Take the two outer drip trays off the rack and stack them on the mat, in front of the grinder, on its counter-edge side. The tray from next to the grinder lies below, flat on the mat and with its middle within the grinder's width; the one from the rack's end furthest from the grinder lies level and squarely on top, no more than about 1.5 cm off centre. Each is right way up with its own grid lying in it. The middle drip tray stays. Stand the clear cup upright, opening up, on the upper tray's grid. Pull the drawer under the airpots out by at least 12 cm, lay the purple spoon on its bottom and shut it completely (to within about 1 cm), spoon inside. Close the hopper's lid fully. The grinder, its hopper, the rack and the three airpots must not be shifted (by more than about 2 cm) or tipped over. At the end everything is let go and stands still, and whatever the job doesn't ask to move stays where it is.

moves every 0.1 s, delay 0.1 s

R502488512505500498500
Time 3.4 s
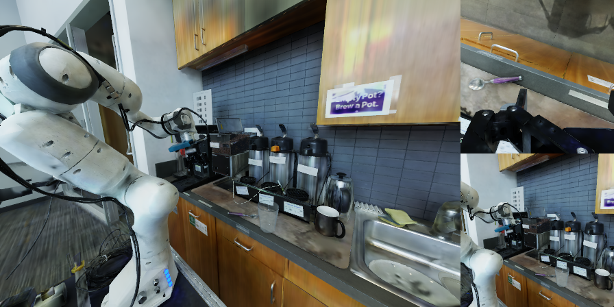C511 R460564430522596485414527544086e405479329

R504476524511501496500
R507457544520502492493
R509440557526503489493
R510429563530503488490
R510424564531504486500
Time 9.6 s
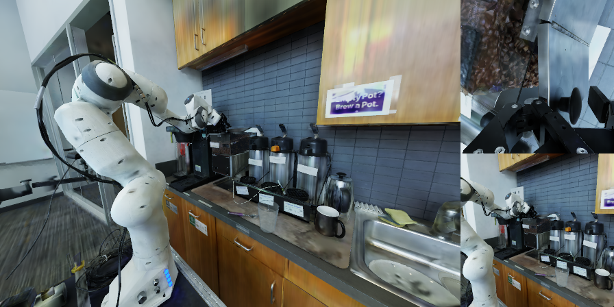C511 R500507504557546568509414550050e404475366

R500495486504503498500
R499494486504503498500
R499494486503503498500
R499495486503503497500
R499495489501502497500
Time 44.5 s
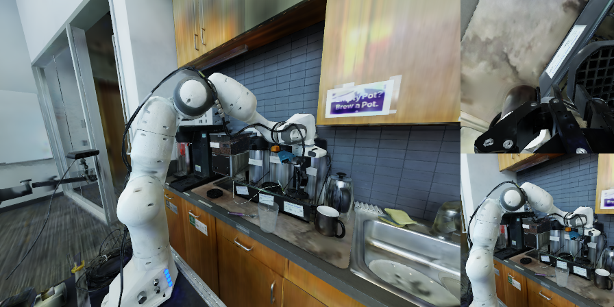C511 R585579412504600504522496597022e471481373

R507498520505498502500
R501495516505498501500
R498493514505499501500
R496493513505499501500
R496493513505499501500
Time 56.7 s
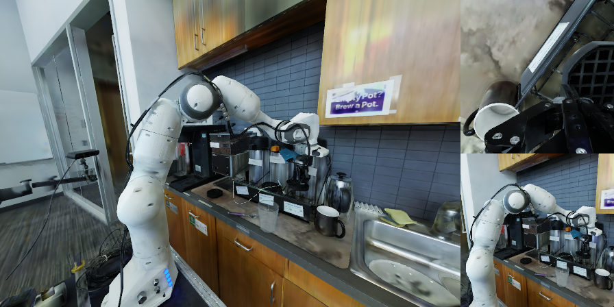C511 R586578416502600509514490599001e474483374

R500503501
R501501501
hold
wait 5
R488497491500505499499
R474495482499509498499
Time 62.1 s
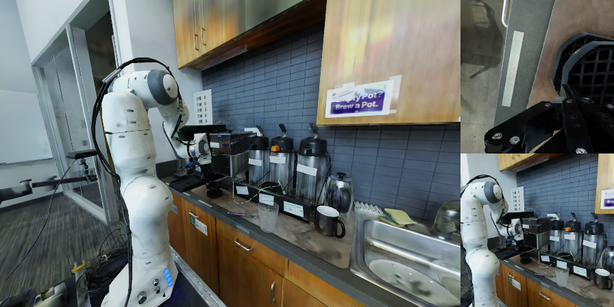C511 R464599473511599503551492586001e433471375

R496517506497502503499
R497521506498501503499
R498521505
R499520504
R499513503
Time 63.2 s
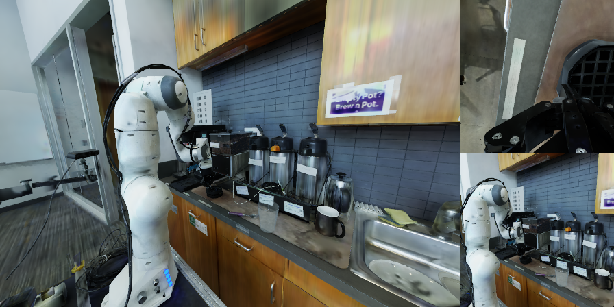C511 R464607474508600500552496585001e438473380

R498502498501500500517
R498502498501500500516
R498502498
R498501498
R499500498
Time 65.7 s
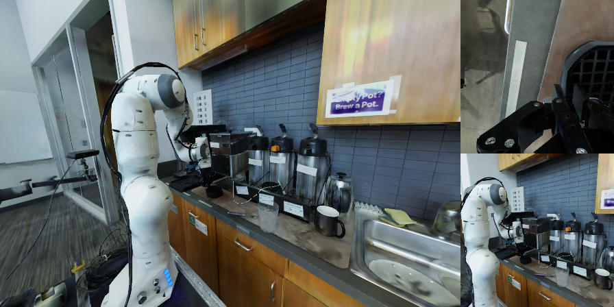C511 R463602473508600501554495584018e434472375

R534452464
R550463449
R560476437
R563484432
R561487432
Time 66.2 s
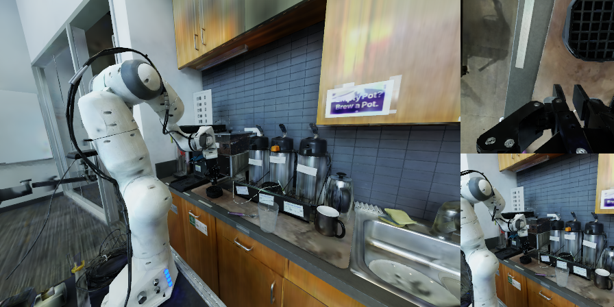C511 R477588459509600501553494584018e424470363

R559486433
R557485433500499501500
R556484433501500502500
R554485431502502502511
R552485429502503502511
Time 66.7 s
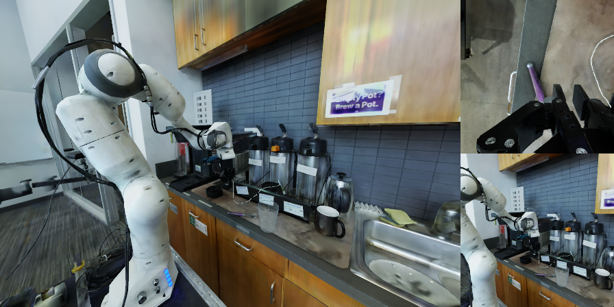C511 R502583432509600502556493583018e418471354

R549486427503505502523
R546487425504507502512
R540490432503507502521
R536492439503506502510
R533496449501503501510
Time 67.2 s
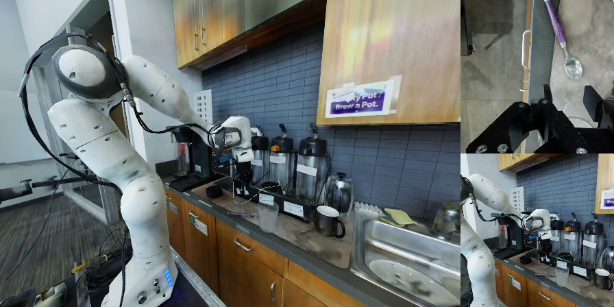C511 R520579406507599508565490575049e416471350

R532498456500501501500
R535501461
R540502464
R541503469497498501500
R541506473497497501500
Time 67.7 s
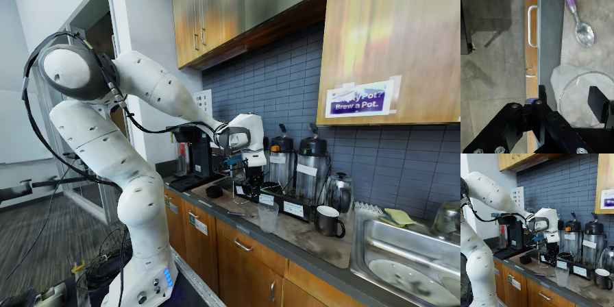C511 R527578393508599511568487572050e417471349

R534508481496497501500
R527508487496497501500
R522507491496497501500
R519505493496497500500
R518504493496497500500
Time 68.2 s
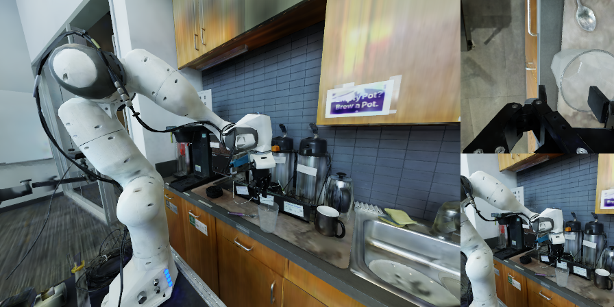C511 R532579390507599511568488572050e421470350

R517504493496497500500
R515505493496497501500
R511506494497498501500
R506506496
R502504498
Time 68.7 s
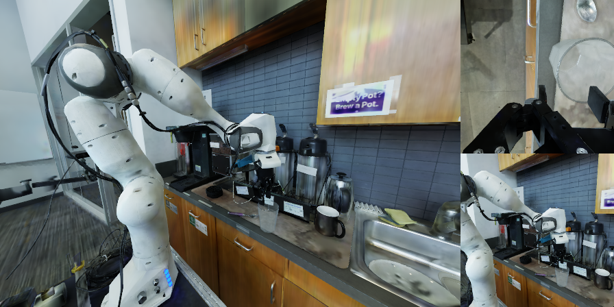C511 R536579388506599508566490574050e425470352

hold
R497498501
R496497501
R496497501
R496497501
R496497501
R496497501
R496497501
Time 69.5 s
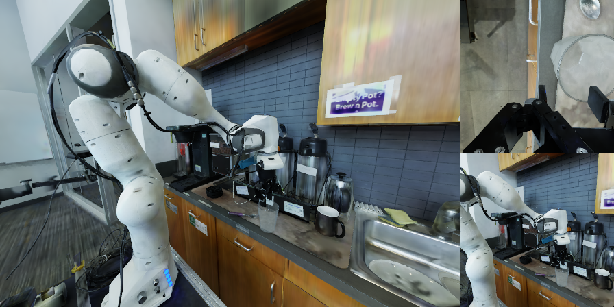C511 R537580388506600507566491575050e427470352

R496498501
R496500501
R495501501
R495502500
R496502501
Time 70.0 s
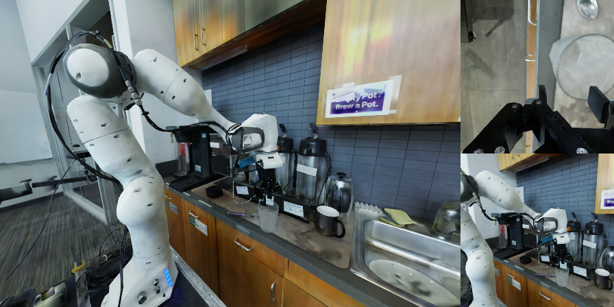C511 R536579388507599508566490575050e426470352

R498501501
hold
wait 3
R500507503
R499515507
R499523508
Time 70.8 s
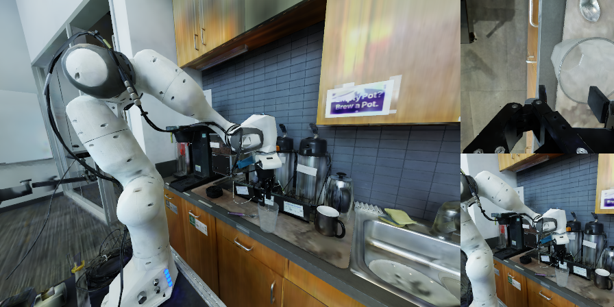C511 R535580388506600508565490575050e426470352

R501529509
R504533507
R506535505
R508534504
R509532504
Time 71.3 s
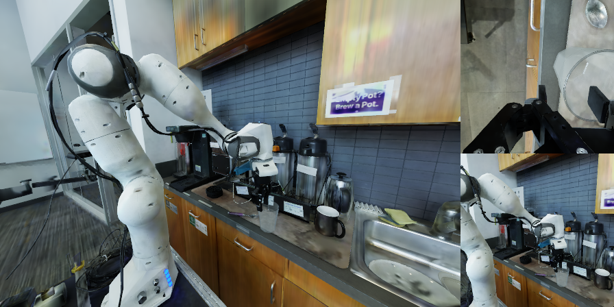C511 R534589390507599507565490576050e428470353

R506524504
R503517504
R502512503
R503508503
R504507503
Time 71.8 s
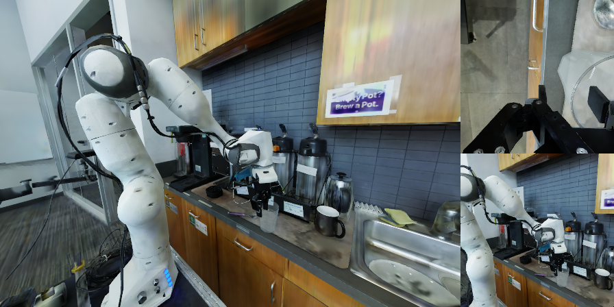C511 R533593390506600507565491576050e431469354

R504506504
R505506504
R505506504
R504506503
R503506503
R502505502
R502503502
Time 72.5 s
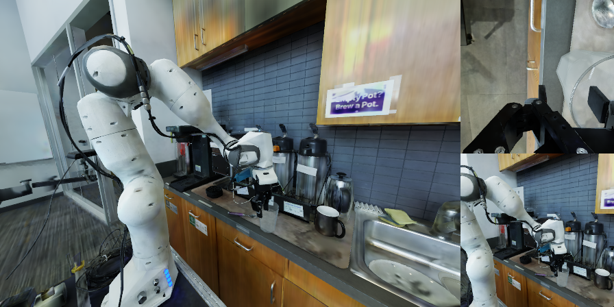C511 R534594390507599508566490575050e432469355

R502500501
R502498501
R502497501
R502497501
R502497501
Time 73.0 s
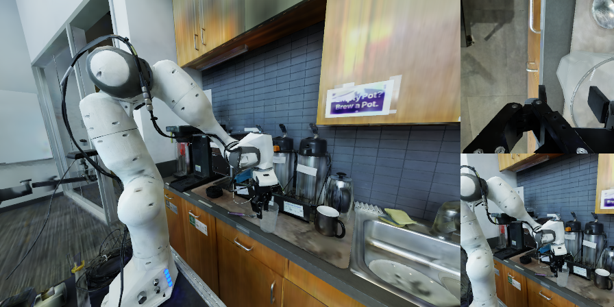C511 R534595390506599508566490574050e433469355

R501498500
hold
hold
hold
hold
R499500499500500501486
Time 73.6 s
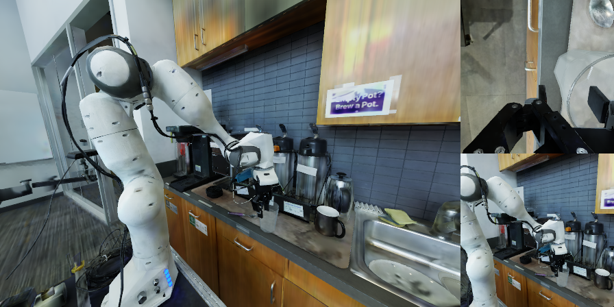C511 R535595391507599508566489574050e433469355

R499500499500500501486
R499500499500500501460
R499500499500500500463
R500500499500499500464
R500500499500499500480
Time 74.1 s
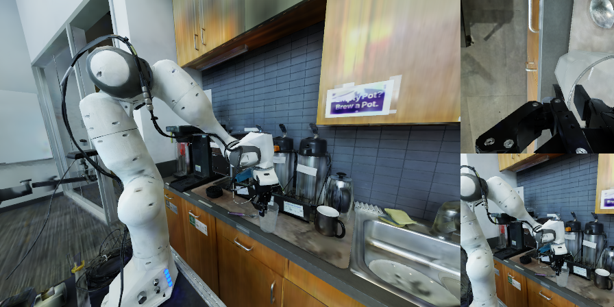C511 R534595391506599508566490574007e433469355

R500500499500500500493
R499501499500500500494
R499501499500500500494
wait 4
R496486498
R494471497
R483464510
R474459525
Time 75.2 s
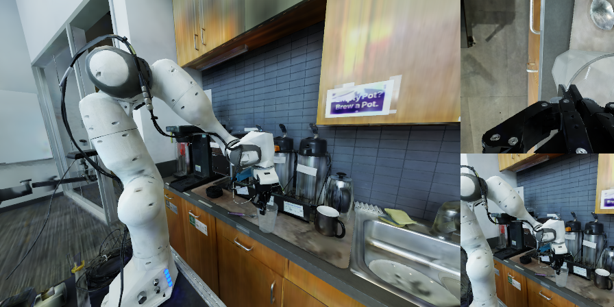C511 R533592391504600508566491575006e431470355

R460464547
R449471564500502497494
R440478573500502497494
R436483573500502498494
R435482569500502498494
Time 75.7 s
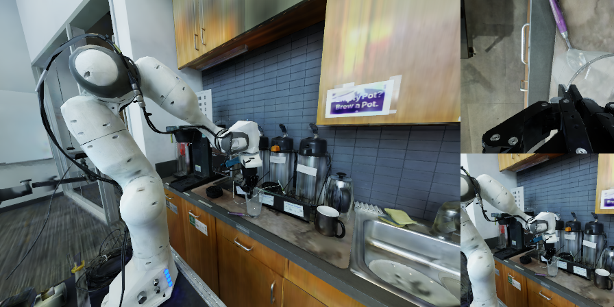C511 R518583414504600508564491576006e421470353

R437480565500503498494
R437478563500503497494
R438476562500503497494
R439476564501503498494
R441477566501503498494
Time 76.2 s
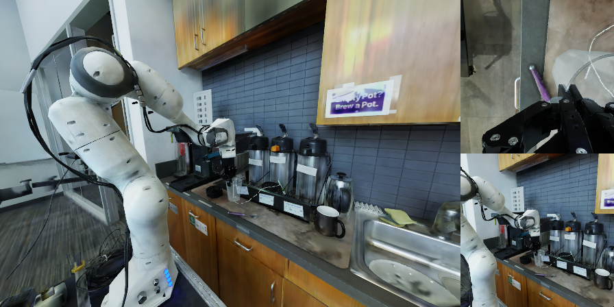C511 R494579440505600507564492576006e416471353

R444481568501503498494
R447486570500503499494
R454492564
R461497559500503501494
R469501552500503501494
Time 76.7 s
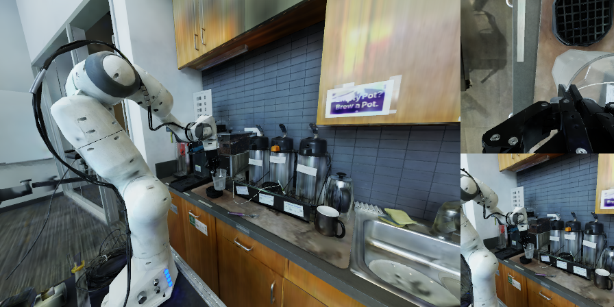C511 R473574462507599508564489576006e416471356

R474503548499503501494
R480503541
R484503536
R494501525499502497494
R500499516500502497494
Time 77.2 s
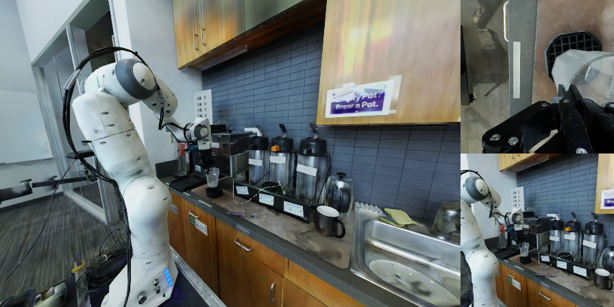C511 R463576475503600508565492575006e421470364

R505498510500502496494
R507497506500502496494
R507496505500502495494
R507496505500502495494
R505497505500501496494
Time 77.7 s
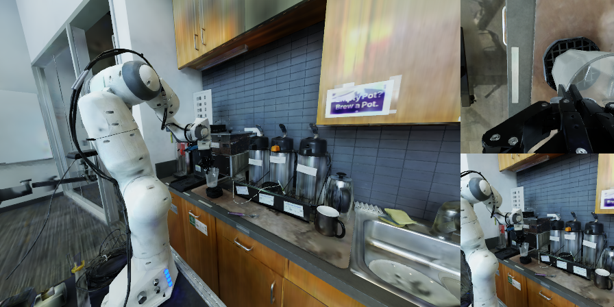C511 R463576477504600507566492575006e423470365

R503498505
R501500504
R500501502
hold
hold
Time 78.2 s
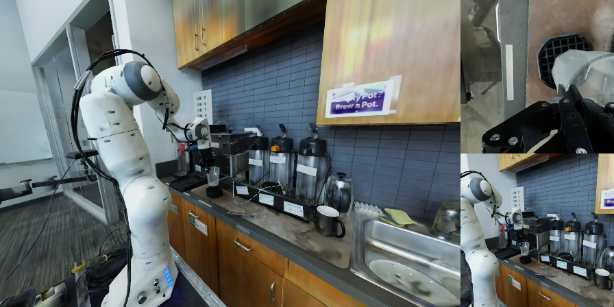C511 R464576478506600507566490575006e423470366

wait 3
R501507500
R503514500
R503520499
R503525498
R502526496
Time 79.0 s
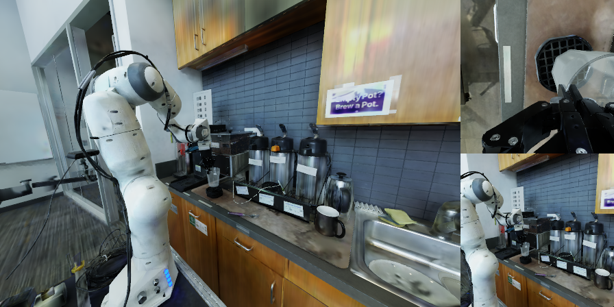C511 R464578479506599508566490575006e425470367

R502524495
R501517494
R501510493
R501505492
R501504490
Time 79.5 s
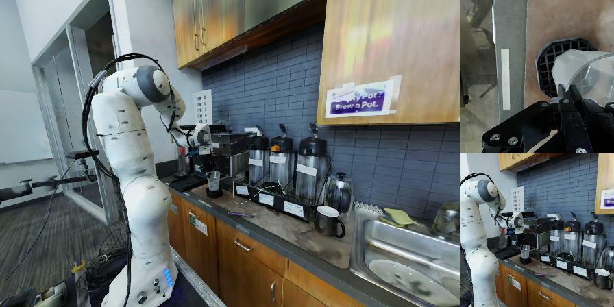C511 R464584479505600508565491575006e428470370

R501504490
R501504490
R501504490500501499534
R501504490500501499534
R501503490500501499534
R501501492500501499522
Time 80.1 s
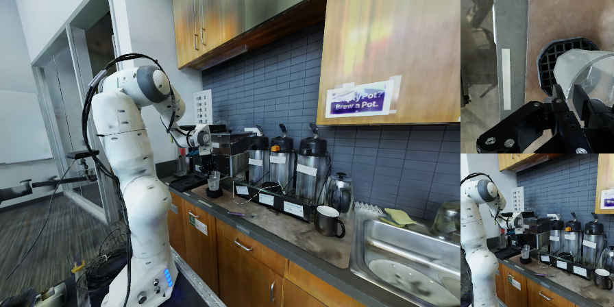C511 R464585479505600508566491575024e428470370

R501497495500501499509
R501494497
R501494499
R500496499
hold
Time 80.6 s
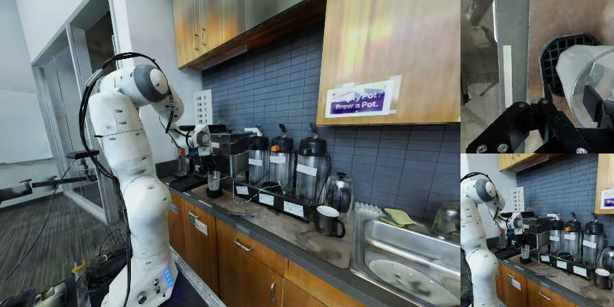C511 R465585477507599508566489574040e427470369

hold
hold
hold
hold
hold
hold
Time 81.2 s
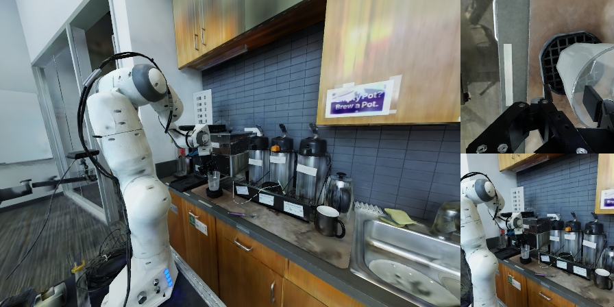C511 R465585477507599507566490574040e426470369

R499500502
R499500502
R499500502
R499500502
R500500502
R500500502
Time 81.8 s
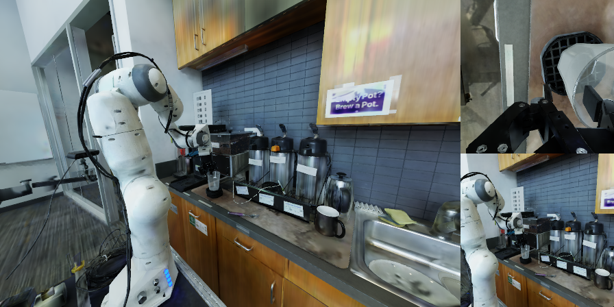C511 R464585477507600507566490574040e426470368

hold
R500500502
R500500502
R500500502
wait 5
R499484500
R497466498
R501456489500499502500
R507450478500499502500
R520463453499500505500
R528477434498500509500
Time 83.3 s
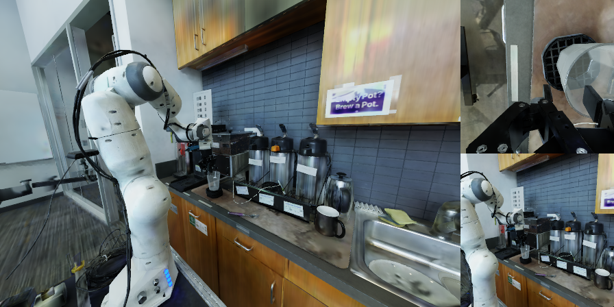C511 R465574474501600505566496575040e424470365

R536492418497500512500
R539503409497501513500
R540513407499501512500
R538519408502501511500
R536527412506501507500
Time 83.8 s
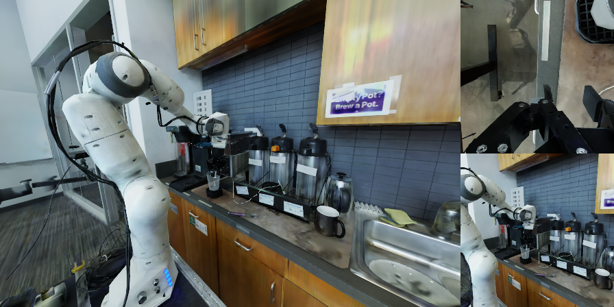C511 R481573445482598501565511575040e421470357

R534533414510501505500
R532541419514501501500
R532546423517501498500
R532552428520501495493
R531555431522501493493
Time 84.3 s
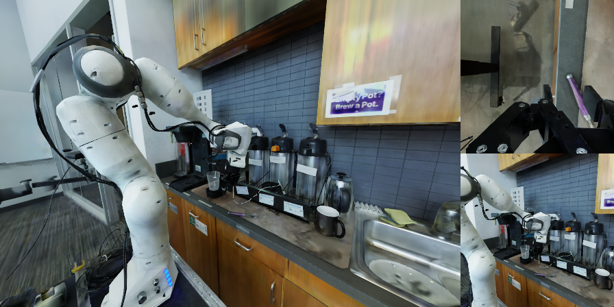C511 R497588416475596516565504576040e423470352

R529557436523501492490
R528560439522501492500
R524564452521501489500
R520569463519500488500
R512573477517500485500
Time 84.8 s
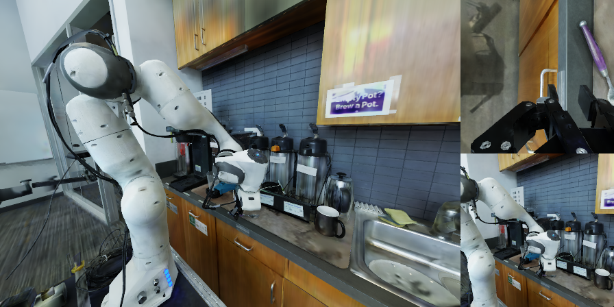C511 R508604398485588546564474572030e431470350

R505576487516499483500
R500578493515499481500e590520559
R500579494516499480500e599533565
R501570495514499482500e593538558
R503563493512499484500e587542550
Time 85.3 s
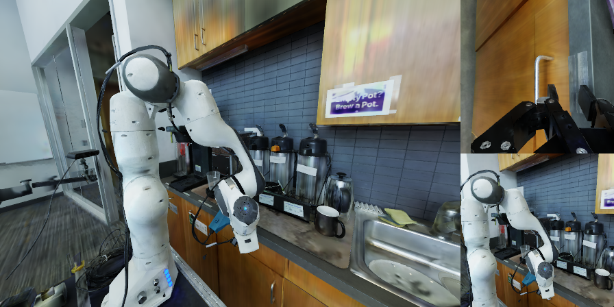C511 R510626397504572569555441559030e456474362

R502549488506500490500e565534535
R499533487501500496500
R497517491
R496505497
R494499499
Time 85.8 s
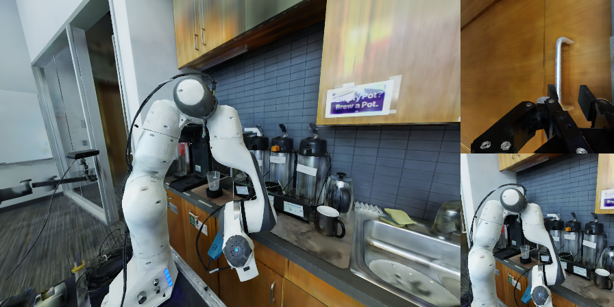C511 R513638395510567573549432555030e474483373

R491499498
R490500498
R490499498
R491499498
R494499498
R497497499
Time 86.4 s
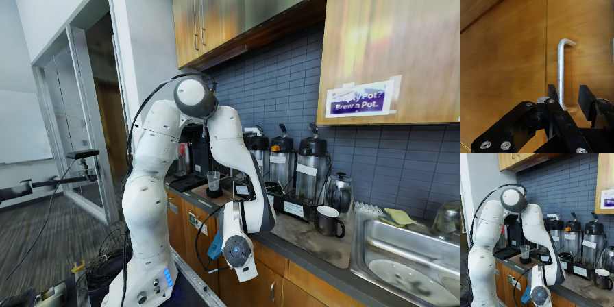C511 R511639394509568573550433555030e474483373

R499496500
R501496501
R501497501
hold
hold
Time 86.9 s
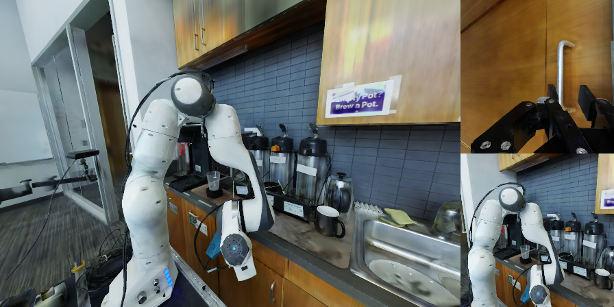C511 R511638394510568573549433555030e473482372

hold
R499502500
R499502500
R499502500
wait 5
R500502499
R501508506
R501514512
R501521519
R501526522
R502528521
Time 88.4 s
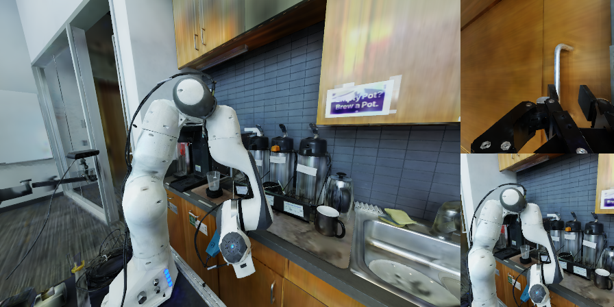C511 R510639398511567573550433555030e473483374

R506527519
R508522513
R508516509
R509512506501499500491
R509508506501499500491
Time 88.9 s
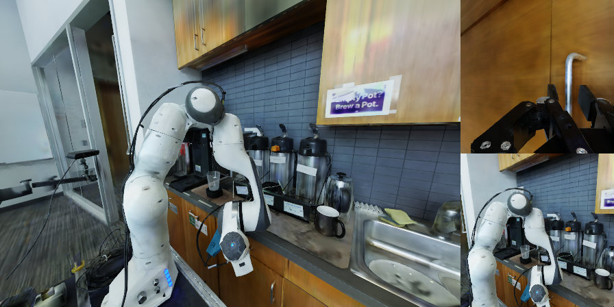C511 R509645403509569572550434557030e477487379

R509507506502500500485
R508507507502500500493
R507507506501500500489
R506508506501500500495
R506507505501500500492
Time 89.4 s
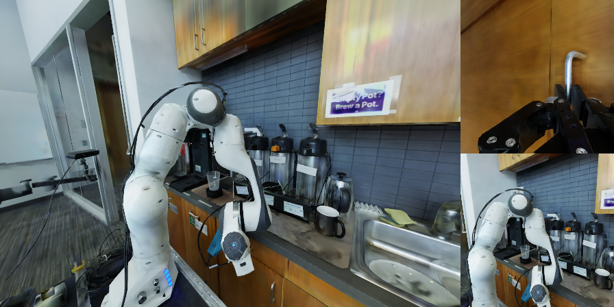C511 R510646403510569572550434557010e478488380

R505507504
R505506502501500500490
R505506501501500500492
R495506490496500504492
R486506479491500508492
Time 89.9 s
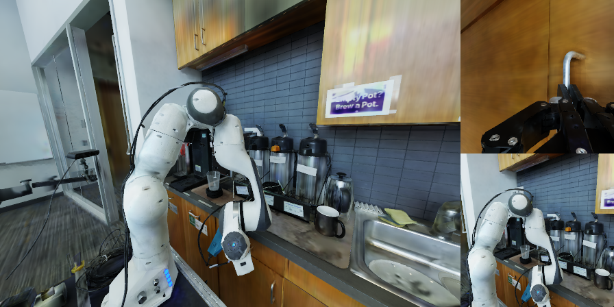C511 R510646404510569572550434556008e477487380

R476506468485501512492
R466506457480501516492
R458506448479500517514
R453507442479500517507
R454506443483500514508
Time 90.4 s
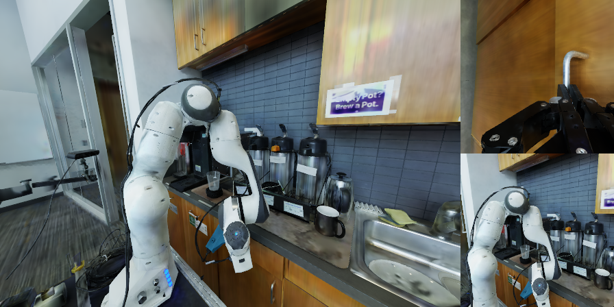C511 R504646396500579561557450565017e473484379

R458504448487501510500
R460504451489500508500
R461503455491500506500
R465501460492500505500
R467500464494499504500
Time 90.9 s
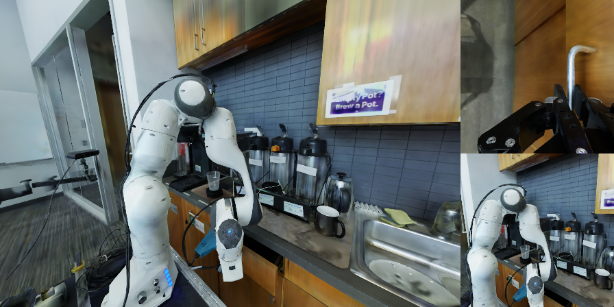C511 R493648383495585552562462568016e471482377

R475498474496498503500
R481497482497498502500
R487496488498498502500
R490496492
R491495493
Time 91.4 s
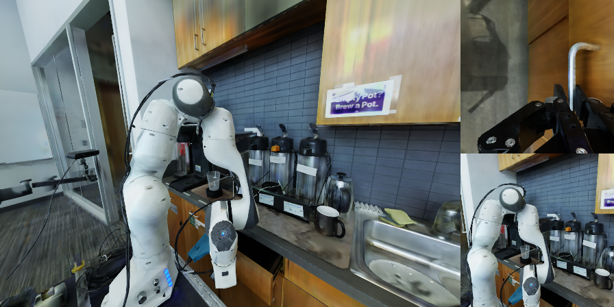C511 R489648378494587549563466569016e471482376

R491495493
R492495494
R493495496
R496495499
R499496501
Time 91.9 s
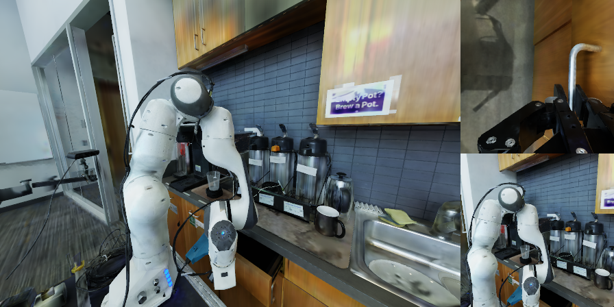C511 R487648376492588547562467572016e470481375

R501497503
R503499503
R503500503
R504500503
R504500503
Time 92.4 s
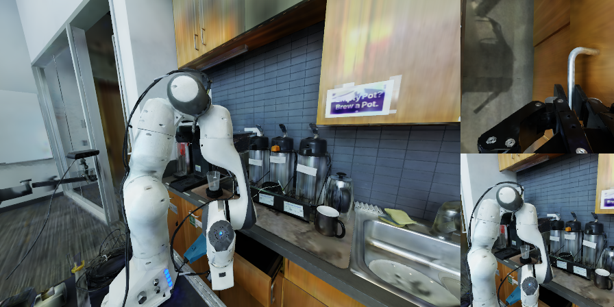C511 R486647376492587548562467571016e469480373

R504500503
R504500503
R504500503
R504500503
R504500502
R503501502
R503501502
R502501502
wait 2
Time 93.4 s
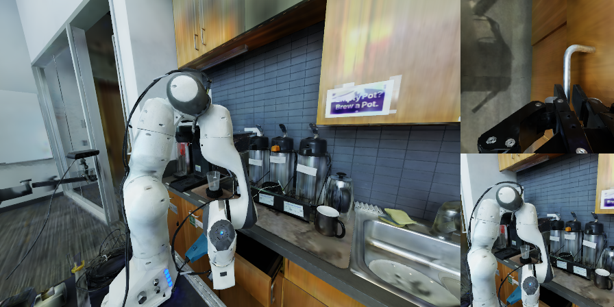C511 R487647376493587548562466571016e469480373

R499502500
R499502500
R503487489498499504500
R506473479497499508500
R519457474493499510506
R532445475490501508506
